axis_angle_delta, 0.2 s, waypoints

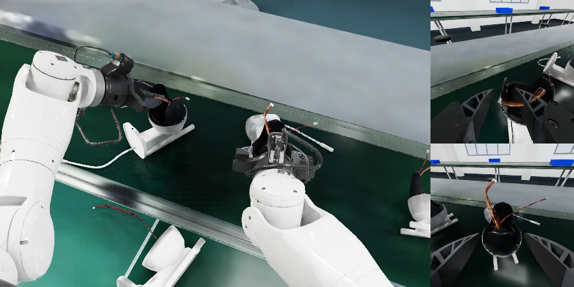R 602 26 93, 83 23 -50, 27 -96 0, 82. L 663 325 101, 72 -38 -59, -45 -89 3, 47. Camera 53 -79 790, 59 25 -77, 39 -92 0

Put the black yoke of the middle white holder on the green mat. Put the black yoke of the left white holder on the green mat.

right position: 0.1 0.1 -0.2; rotation: -0.12 0.15 0.98 0.4; gripper: 4.1
left position: 0.1 -0.3 -0.1; rotation: -0.30 0.52 -0.80 0.6; gripper: 0.2
